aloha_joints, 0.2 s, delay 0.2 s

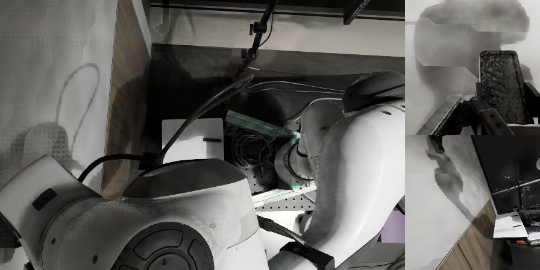R joints 14 -11 6 -77 -12 99 19, 532 139 776, 59 -2 -81, 3 100 0, 50. Camera 307 88 1312, 0 -13 -99, -100 -2 0
[0.237, -0.200, 0.104, -1.348, -0.213, 1.732, 0.339, 0.56]

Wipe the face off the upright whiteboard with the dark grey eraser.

[0.231, -0.203, 0.106, -1.353, -0.212, 1.735, 0.340, 0.11]
